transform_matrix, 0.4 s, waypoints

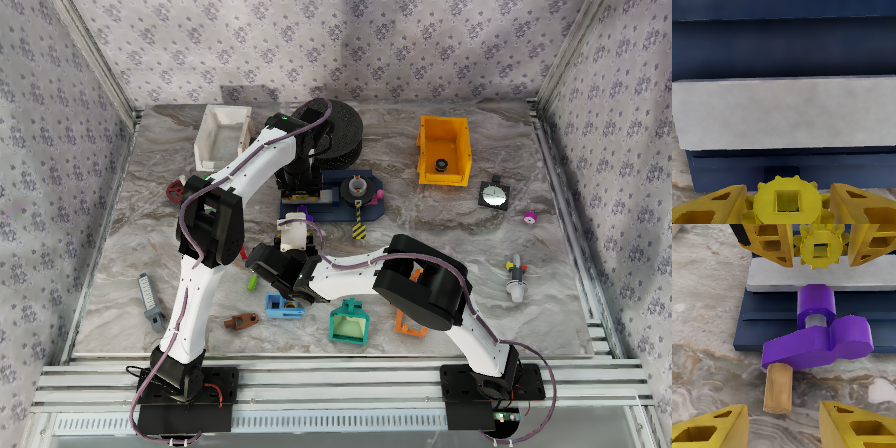R 313 99 52, 86 8 -50, 6 -100 -4, 29. L 416 82 64, 6 -1 -100, 0 -100 1, 32. Camera -161 -6 947, 49 1 -87, -1 -100 -1
right matrix: 0.502 0.065 0.862 0.313 -0.006 -0.997 0.078 0.099 0.865 -0.044 -0.500 0.052; gripper: 0.029
left matrix: 0.998 -0.003 0.058 0.416 -0.002 -1.000 -0.013 0.082 0.058 0.013 -0.998 0.064; gripper: 0.032

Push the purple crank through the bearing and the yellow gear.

right matrix: 0.503 0.016 0.864 0.313 0.009 -1.000 0.013 0.104 0.864 0.001 -0.503 0.040
left gripper: 0.020
